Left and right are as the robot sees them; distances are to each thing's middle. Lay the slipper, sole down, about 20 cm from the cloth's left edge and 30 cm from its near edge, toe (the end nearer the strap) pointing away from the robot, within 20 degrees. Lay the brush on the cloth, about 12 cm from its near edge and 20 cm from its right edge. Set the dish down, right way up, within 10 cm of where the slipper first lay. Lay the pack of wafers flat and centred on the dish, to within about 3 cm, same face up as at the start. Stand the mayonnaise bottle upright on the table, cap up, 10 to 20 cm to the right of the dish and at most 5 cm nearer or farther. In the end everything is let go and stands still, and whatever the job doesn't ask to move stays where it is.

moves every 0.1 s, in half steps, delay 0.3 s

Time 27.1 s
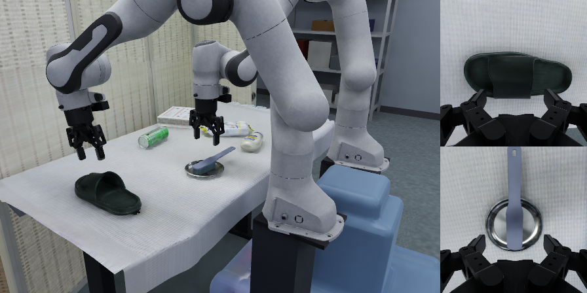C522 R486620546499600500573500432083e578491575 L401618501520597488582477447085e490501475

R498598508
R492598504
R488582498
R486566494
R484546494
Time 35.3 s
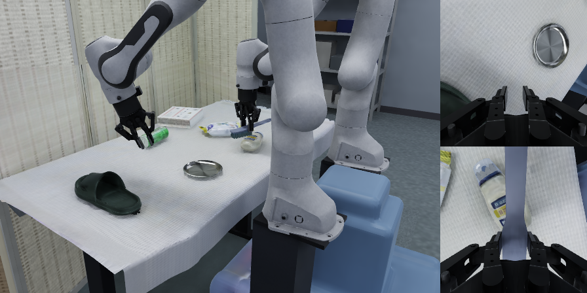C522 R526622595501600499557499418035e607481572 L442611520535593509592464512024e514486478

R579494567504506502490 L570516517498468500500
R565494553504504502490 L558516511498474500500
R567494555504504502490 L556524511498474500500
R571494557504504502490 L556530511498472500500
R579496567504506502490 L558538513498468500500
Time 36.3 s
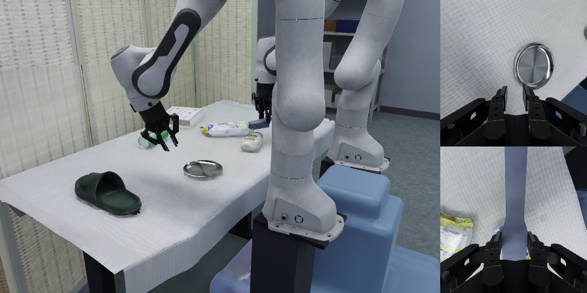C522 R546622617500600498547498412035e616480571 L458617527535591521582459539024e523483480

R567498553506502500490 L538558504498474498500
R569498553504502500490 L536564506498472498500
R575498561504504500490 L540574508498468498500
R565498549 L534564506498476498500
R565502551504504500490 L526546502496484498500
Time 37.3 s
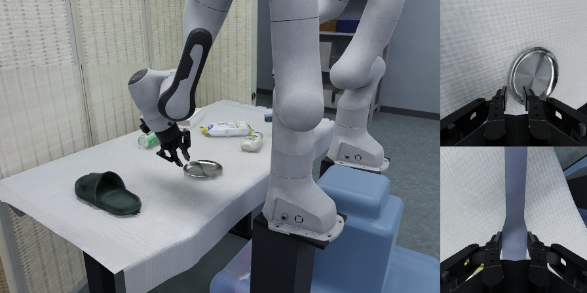C522 R565622638499600499539500408035e619480574 L467631530533590529568456559024e518485481

R561536565502504498490 L508510496
R549532553 L504506498
R551538553500502496490
R551544555500502496490
R555550563500504496490
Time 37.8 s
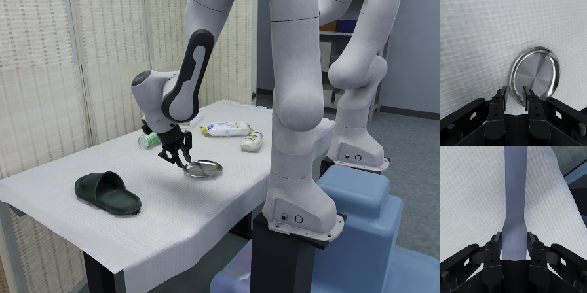C522 R576625649497600500534501406035e617480579 L468632530531591529567458561024e519485481

R545542550
R536554540
R526564530
R514560518
R510554510
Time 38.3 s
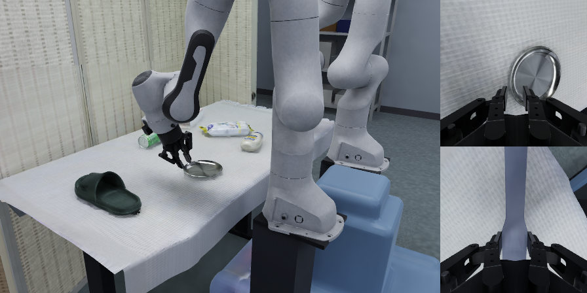C522 R585631659499600500531501405035e612482589 L468632529531591529567458561024e519485481

R506540506
R502528504
R498518502
R498510500
R498510496500500500525
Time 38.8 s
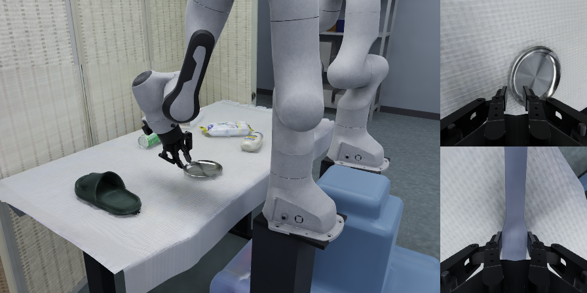C522 R587640661500600500530500405035e607485598 L468633529531591529567458561024e519485481

R498510496500500500525
R498510496500500500525
R498510496500500500518
R496508496500500502510
R498504498
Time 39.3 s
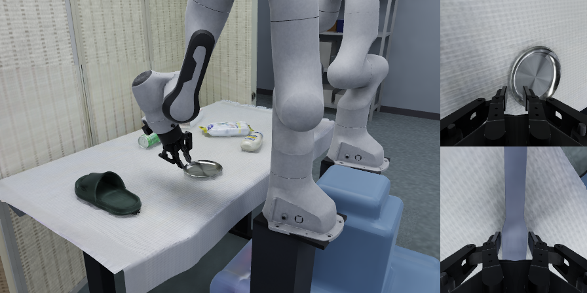C522 R587640661500600500530500405050e606485599 L468633530531591529567458561024e518485481

hold
hold
hold
hold
hold
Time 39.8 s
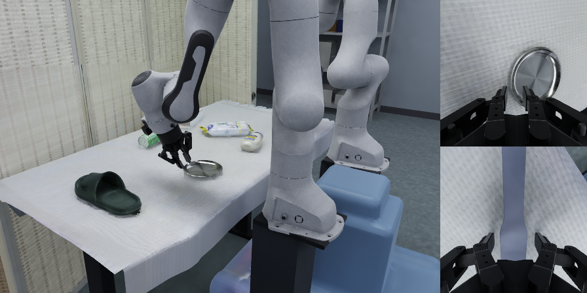C522 R587641661499600500530500405060e606486600 L467633530531591529567458561024e518485481

R498496498
R498496498
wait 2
R500482498
R500466498
R500454498
R502448494
R506450488
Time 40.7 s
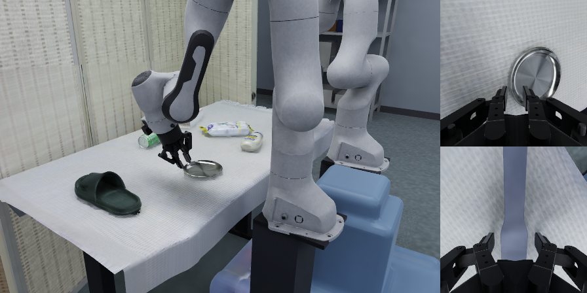C522 R586641662499600501530501405060e607485599 L468633530531591529567458561024e518485481

R510458486
R512466484
R512472482496502496500
R514476480496502494500
R514476480496502494500
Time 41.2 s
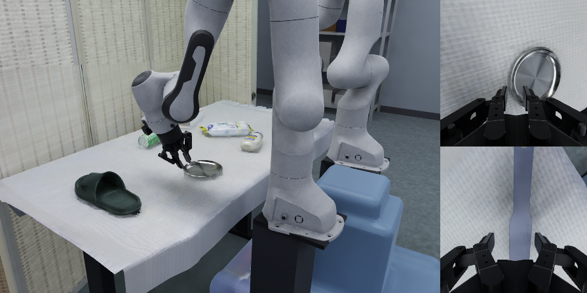C522 R585634663497600502531503405060e610483594 L468633530531591529567458561024e518485481

R514476480496502496500
R516482482496502496500
R516488482496502496500
R516494482496502496500
R516496482496502494500
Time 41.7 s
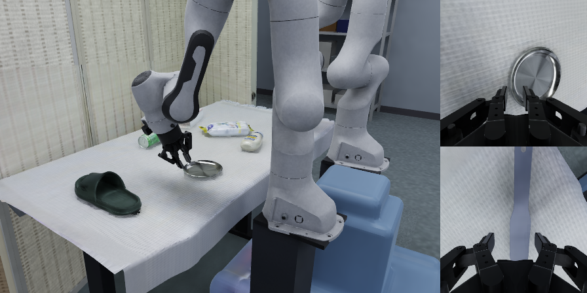C522 R585630663497600502531503405060e612482590 L468633530531591529567458561024e518485481

R516498482496502494500
R516498484496502494500
R514498486
R508496490
R502496494
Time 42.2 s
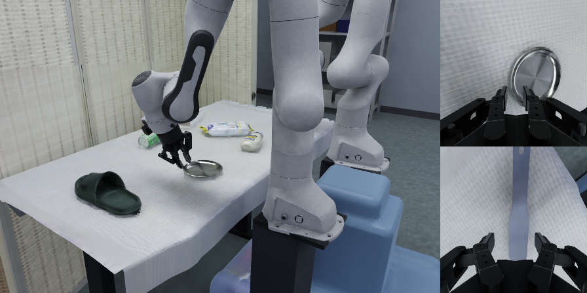C522 R585629662498600502531502405060e613482589 L468633530531591529567458561024e518485481

R498498498
hold
hold
hold
hold
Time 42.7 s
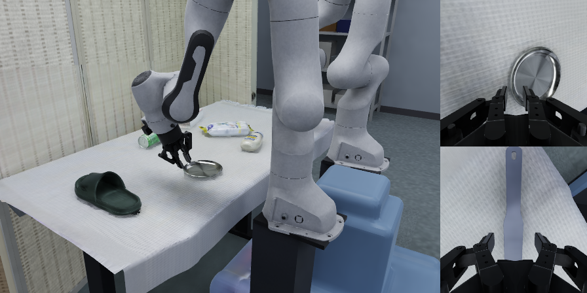C522 R587628661500600501530501405060e615481587 L468633530531590529567457561024e518485481

hold
hold
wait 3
R472502494498502504485 L502514502
R442500483496504508485 L502528504
R416498475496506512488 L504544506
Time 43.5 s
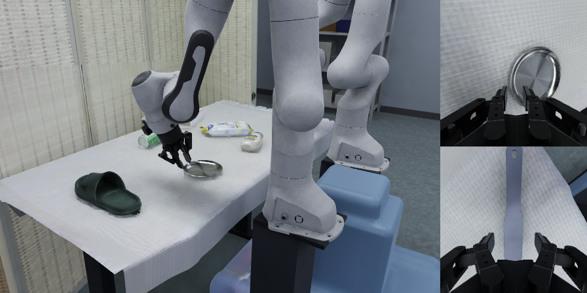C522 R587628661500600501531501405060e615481587 L468633530531590529567457561024e518485481

R426498481496506510500 L502542506
R420496481498506510500 L500542510
R416494483498508512500 L500540512
R404494481498508514500 L500538516
R422496487498506512500 L500530514
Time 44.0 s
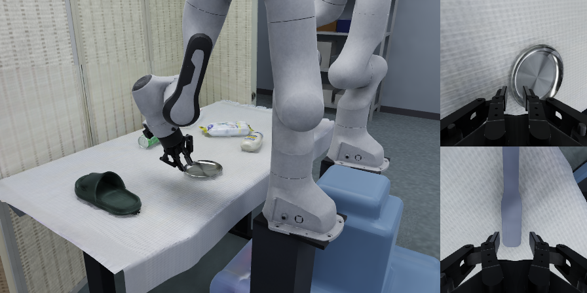C522 R577628657495600499529500404045e613481587 L469637530533590529566456561024e515486482

R418496487498506512500 L500526514
R414498487498508512500 L498522512
R402498485498508514500 L498522512
R420502491498506510500 L498518512
R418502489498506510500 L498516510
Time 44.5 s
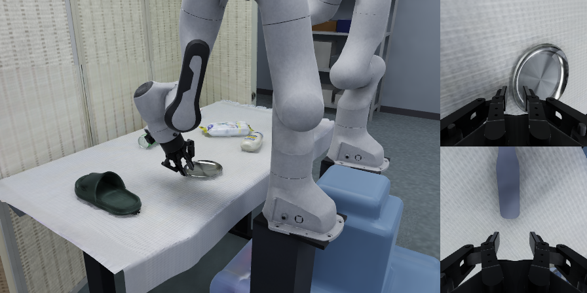C522 R564627652489599497526500403045e611481586 L470640530533590529566456561024e511488482

R414504489498508512500 L496514510
R406502487498510512500 L496512508
R420504491500506510500 L494512508
R444504501502504508500 L496514510
R468506510504504506500 L500516508
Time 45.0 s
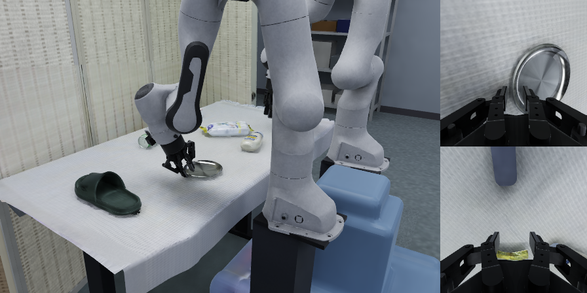C522 R549625647482598495522499402045e607482586 L470641531533590529566456561024e510489483

R482508514504504504500 L502516506
R488506514504504504500 L502516504
R488506514 L500512502
R488506514 L500512502
R488506512 L500512502498500500476
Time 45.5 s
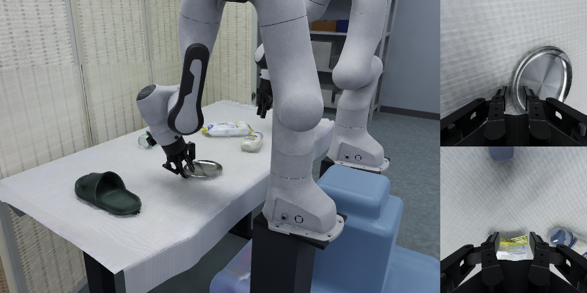C522 R544625646480598494521499402045e605482586 L470643532532590529567457561024e509489483

R492506508 L500512502498500500476
R496504506 L500512502500500500479
R502500504 L498508500500500500489
R504498504 L498506498500500500493
R504496502 L498506496500500500493
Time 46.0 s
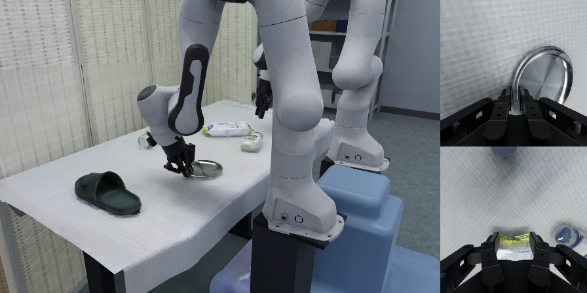C522 R541626647479598496520500402045e604483587 L470644533532590529567457560007e508490483

R502496500 L498506496500500500493
R500496498 L498506496
R500498496 L498506496
R500498496 L498506496
R500498496 L498506496
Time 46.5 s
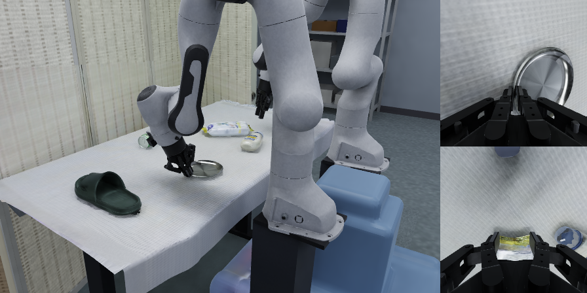C522 R542626648479598496520501402045e603483588 L470644533532590529567457560007e508490483

R502498498 L498506496
R502498498 L498506496
R502498498 L498490496508500490493
R502498498 L498476496518500480493
R502498498 L498464496524500472493
R502498498 L496458496526500470494
R502498498 L494458494524500474494
R502498498 L496466496518500482495
R502498498 L498470498516500484496
R502498498 L502468500516500484496
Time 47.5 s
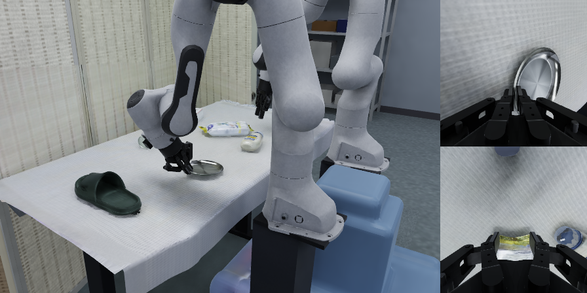C522 R542626648479598496520501402045e603483588 L470640533542582539560443555004e505491481

R502498496 L504464500516502482497
R502500496 L502460498518502480497
R502500496 L500460496516500482497
R502500496 L500468496512500486497
L500474496510500490497
